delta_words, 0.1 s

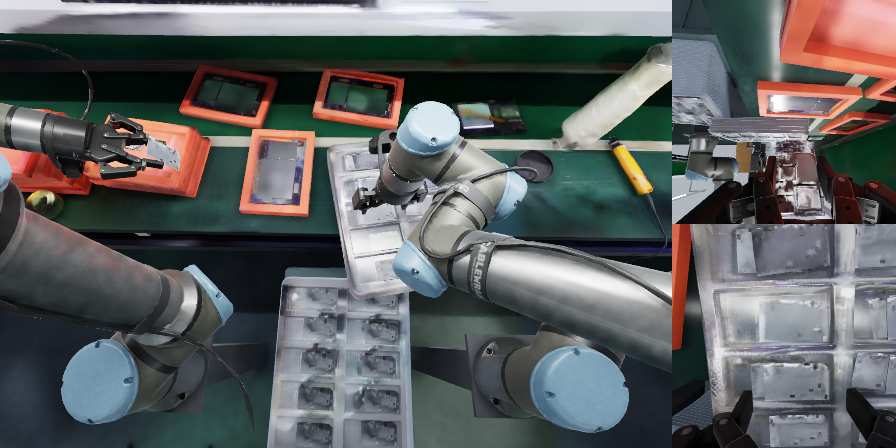R 105 674 282, -7 100 4, 99 6 14, 88. L -368 572 360, 87 49 7, -8 -1 100, 43. Camera 751, 0 94 34, 100 0 0

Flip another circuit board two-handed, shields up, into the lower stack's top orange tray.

R down 2 away 1 tipaway 0 close 40 L left 2 down 4 away 4 tipaway 1 tipleft 4 close 11
